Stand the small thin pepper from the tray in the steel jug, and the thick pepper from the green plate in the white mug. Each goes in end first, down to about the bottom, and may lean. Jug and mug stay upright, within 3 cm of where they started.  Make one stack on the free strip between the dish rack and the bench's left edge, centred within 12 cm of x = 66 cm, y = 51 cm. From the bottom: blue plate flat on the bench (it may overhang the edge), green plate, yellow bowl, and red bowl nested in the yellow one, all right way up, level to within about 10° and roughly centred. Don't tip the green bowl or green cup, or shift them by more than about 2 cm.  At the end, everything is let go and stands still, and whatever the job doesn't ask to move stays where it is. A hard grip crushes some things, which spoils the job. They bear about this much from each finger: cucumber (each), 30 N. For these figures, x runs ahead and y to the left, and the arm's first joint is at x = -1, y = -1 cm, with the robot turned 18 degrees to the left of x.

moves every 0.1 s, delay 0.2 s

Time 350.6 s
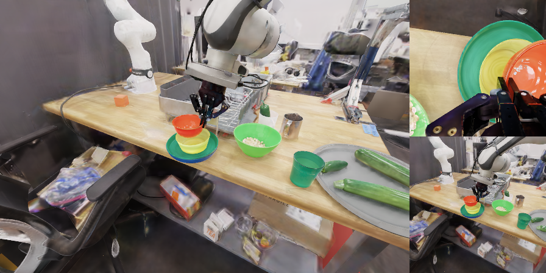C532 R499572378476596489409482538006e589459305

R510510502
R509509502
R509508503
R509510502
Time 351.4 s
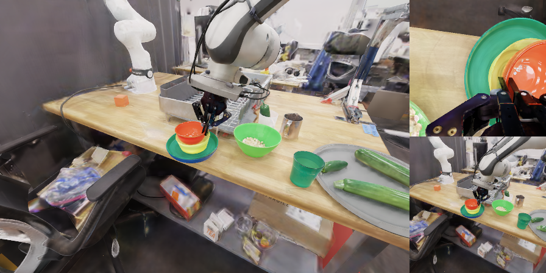C532 R501578377476597489410482539006e589461306

R507502503
R507502504
R507502503
R506501502
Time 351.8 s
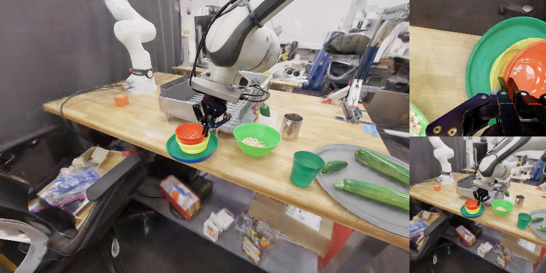C532 R501579377476597490409482538006e589461306

R503499500
R501498498
R499498497
R500498497
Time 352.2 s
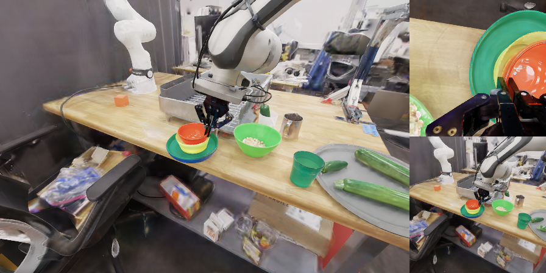C532 R503580378477597491409482537006e589461307

R500498497
R501498498
R501498499
R501498500
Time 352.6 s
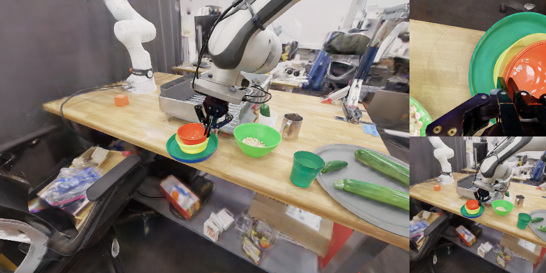C532 R503580378477597491409482537006e590461307

hold
hold
hold
hold
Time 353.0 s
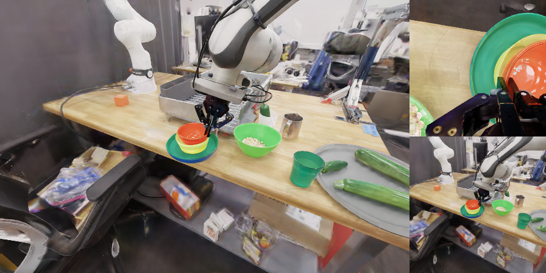C532 R503579378477597491409482537006e590461306

hold
R499500500500500500515
R499500500500500500515
R499500500500500500514
R499500500500500500505
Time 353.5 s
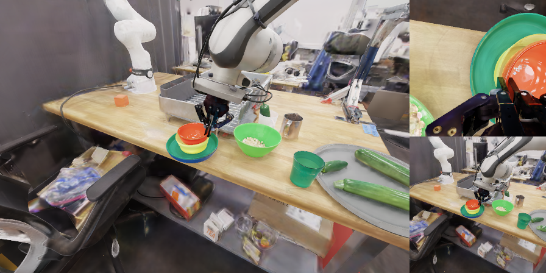C532 R503579378477597491409482537015e590460306

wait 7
R503489502
R506477503
R521461499500500500526
R538450493500500500526
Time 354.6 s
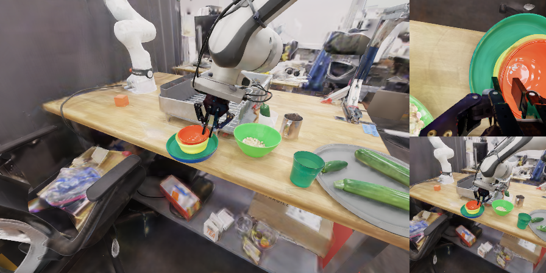C532 R502578378476597491409481537021e591458306

R549453486500503498523
R554460481500506497514
R553468477501508496505
R541480479501508497500
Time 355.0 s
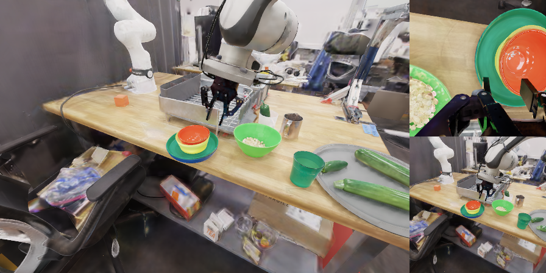C532 R512565379477597493410481539047e596448303

R540484479502511496500
R541485480503514495500
R546483481504516494500
R537485484504513495500
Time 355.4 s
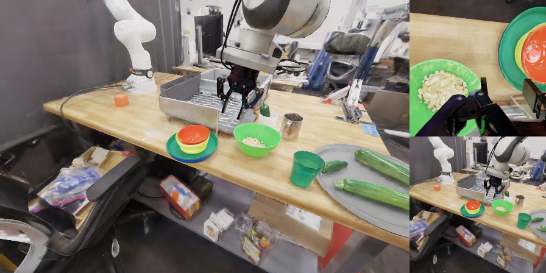C532 R523559374480598496412484545047e601436297

R538484484504513495500
R541484484505515494500
R546485483506516493500
R537487486505513495500
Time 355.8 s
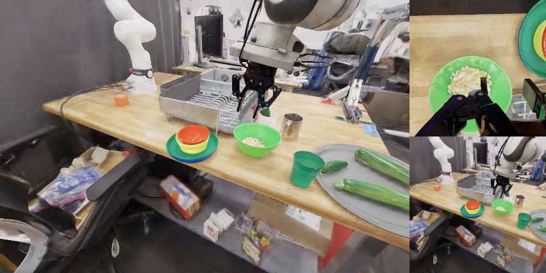C532 R534556370485599502418487556047e604428290

R537487484505513496500
R539488484505514495500
R545489484505516494500
R535490487505513496500
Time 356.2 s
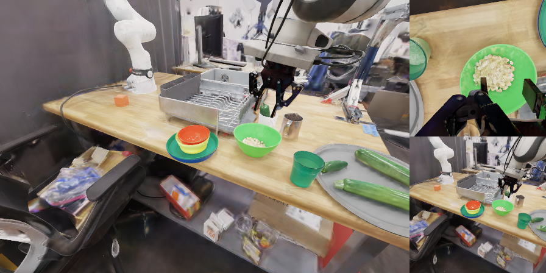C532 R546553366492599507425489565047e607421283

R535491486505513496500
R537493485505514496500
R542494484506516495500
R533495487505513497500
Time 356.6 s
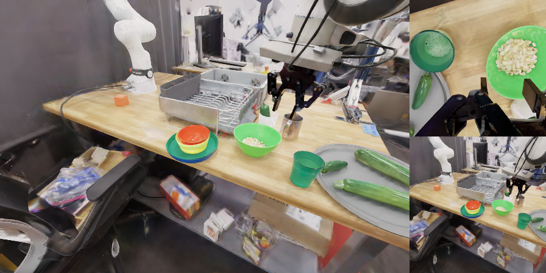C532 R558552362500599511433491574047e611417278

R533497487505513497500
R534500486505514497500
R539503485506515496500
R530501489505512497500
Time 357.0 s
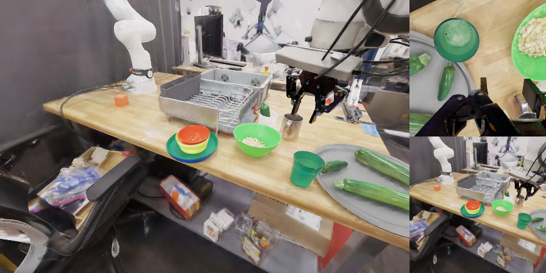C532 R569553358507599515442492581047e614414274

R528507488505513497500
R527512489506514497500
R530518488507515496500
R522515491505512497500
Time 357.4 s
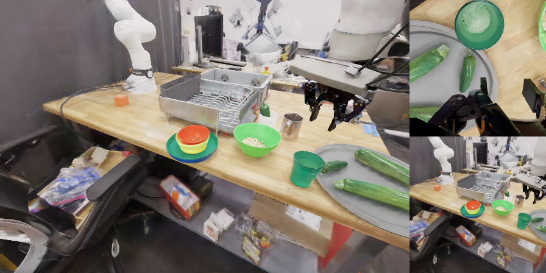C532 R580557353515597518452491587047e616413272

R517522494504509499500
R513528498503506500500
R513534501503504500500
R511532503502503500500
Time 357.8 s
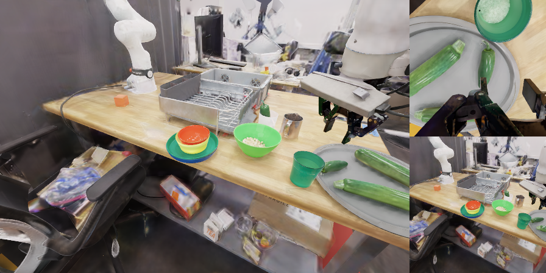C532 R587563348519596519460490591047e615413273

R508530507502502500500
R504526511503502500500
R502523513503501500500
R501519514503501500500
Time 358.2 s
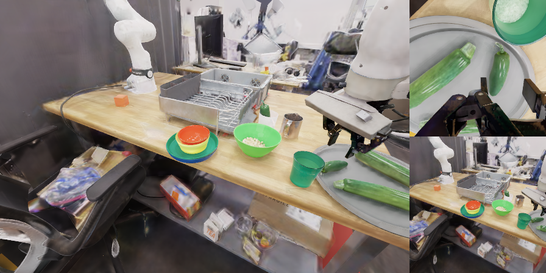C532 R591572345519596518462490592047e611416276

R500516515
R498511516503501499500
R498509517503501499500
R497508518503501499500
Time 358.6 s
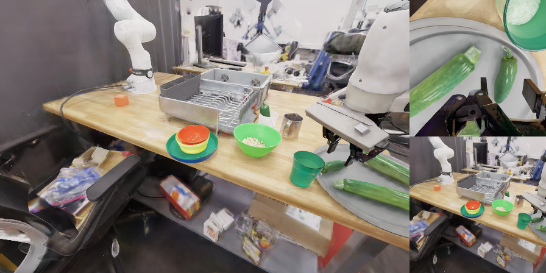C532 R592577345519597518462490592047e607419279

R498509518503501500500
R499510518503501500500
R499509518503501500500
R499507517503501499500
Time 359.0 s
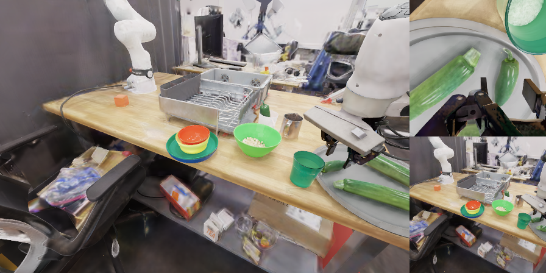C532 R592579345519596518462490592047e605421281

R498504517503501499500
R497502517503501500500
R497501516503501500500
R497501515
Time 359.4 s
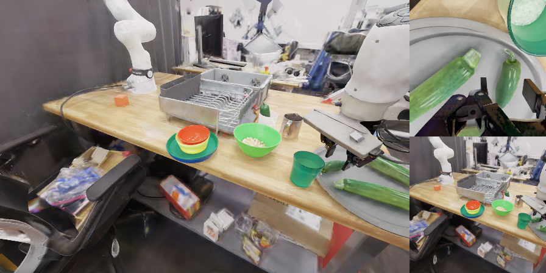C532 R593581346520596518462490592047e604422282

R498501513
R498502509
R499501504
hold
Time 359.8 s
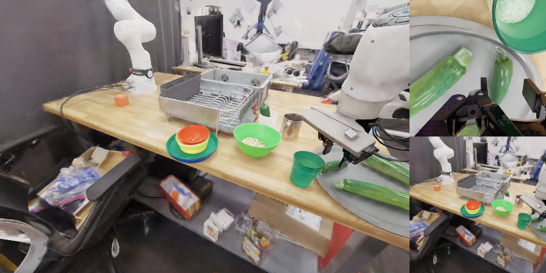C532 R592581349520596520463488592047e603423282

hold
hold
hold
hold
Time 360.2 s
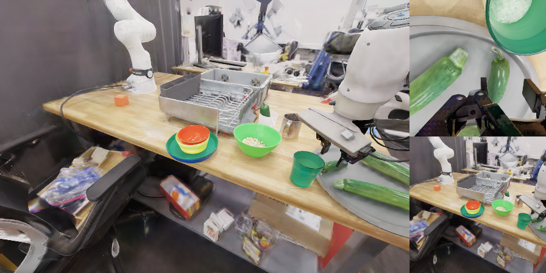C532 R592581349520596521463488592047e601424283

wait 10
R501508502
R502516505500502500500
R503521508
R504525509
R504526510
R503525511
R503523511
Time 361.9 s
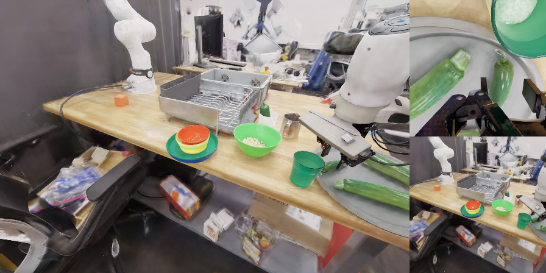C532 R593584349519596520464488592047e600426284

R502522511
R502519511
R502518510
R502518509
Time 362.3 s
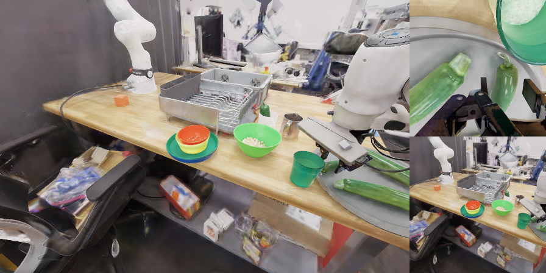C532 R593588350520596520463488592047e597429287

R502516508
R502514508
R501512508
R500510508
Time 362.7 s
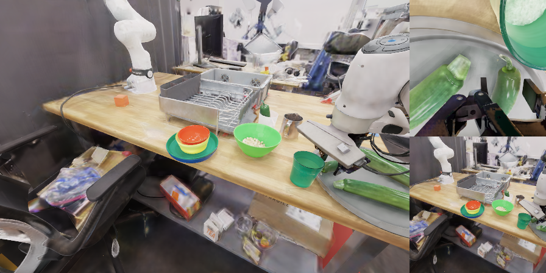C532 R594590350520596520463488592047e596430288

R500510508
R500509507
R500509506
R500507504500502500483
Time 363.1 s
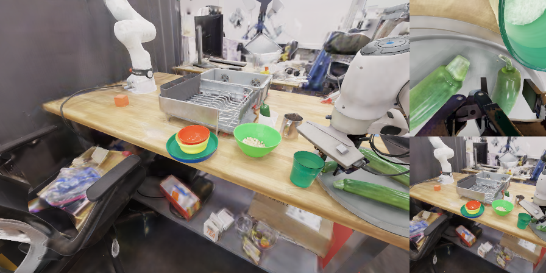C532 R594591351520596520464488593047e595432288

R499505502500501500483
R499502500499500500487
R498500499
R498499498
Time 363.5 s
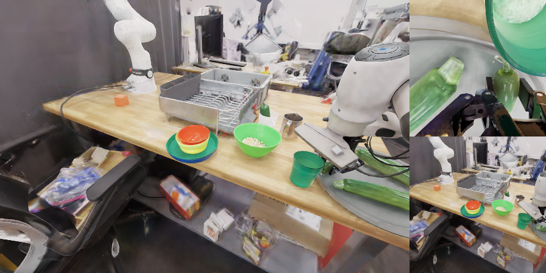C532 R594593353521596520465488593031e594434290

R498499498
R498499498
R498499498
R498499498
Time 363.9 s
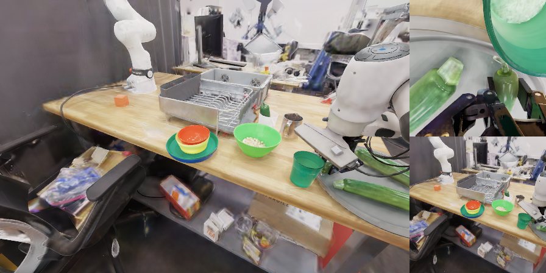C532 R594593353520596520466488593031e595433289

R498499498
R498499498
R499499498
R499499498
R499499498
R499499498
R499499498
R499499498
R499499498
R499499498
R500491495
R501483492
R501469489
R502456486
R504449485
R506447484
R506458484
R507471484498499498500
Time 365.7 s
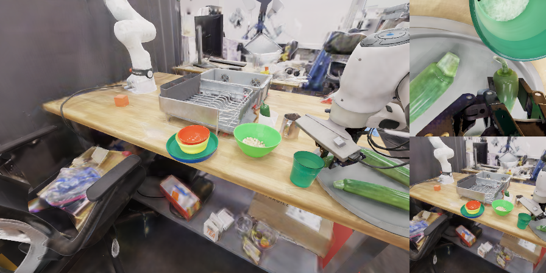C532 R593585353519596521467486593031e599428286

R507482484498498498500
R508488486498498497500
R507490487498498497500
R506490489498498497500
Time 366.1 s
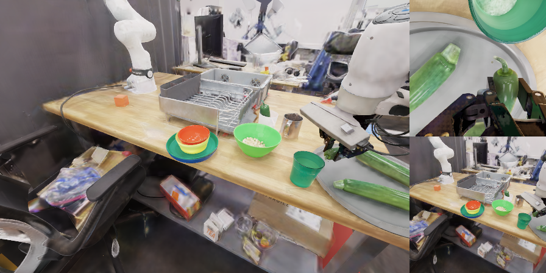C532 R593580352518596521467486593031e603423283

R505490491499498498500
R503491494
R502494497
R501497499
